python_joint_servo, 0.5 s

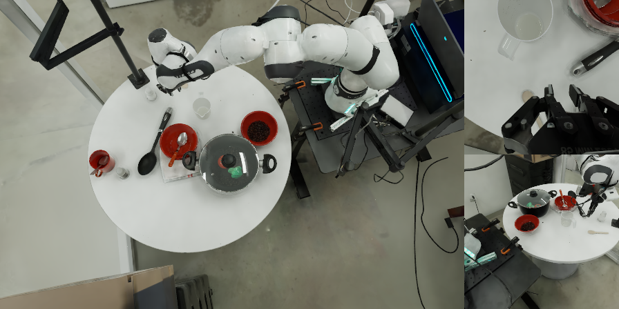R joints -5 59 -25 -78 38 127 29, 662 -267 93, 2 14 -99, 95 30 6, 35. Camera 626 450 1430, -8 -26 -96, -95 31 0
arm.servo_j([-0.090, 1.034, -0.443, -1.363, 0.657, 2.214, 0.500])
arm.gripper.move(0.035)

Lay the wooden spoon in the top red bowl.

arm.servo_j([-0.190, 1.173, -0.447, -1.186, 0.567, 2.229, 0.261])
